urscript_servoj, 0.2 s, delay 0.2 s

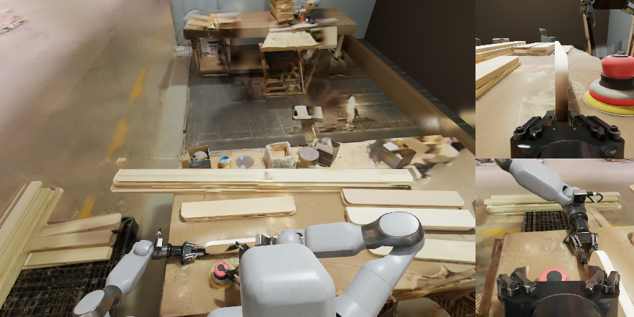R joints -123 -43 78 130 84 -6 -7, 318 88 147, 9 82 -57, 100 -9 2, 87. L joints 12 -29 48 -70 -66 -28 75, 429 176 13, -1 -98 -21, -100 1 0, 19. Camera -99 48 1164, 70 -4 -71, -8 -100 -2
servoj([-2.1461, -0.7509, 1.3578, 2.2607, 1.4652, -0.1128, -0.1301]) # right
rq_move(3) # right
servoj([0.2124, -0.5067, 0.8387, -1.2217, -1.1588, -0.4877, 1.3005]) # left
rq_move(200) # left

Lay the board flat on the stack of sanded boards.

servoj([-2.2832, -0.5962, 1.5530, 2.0592, 1.2043, -0.1936, -0.5257]) # right
rq_move(1) # right
rq_move(255) # left
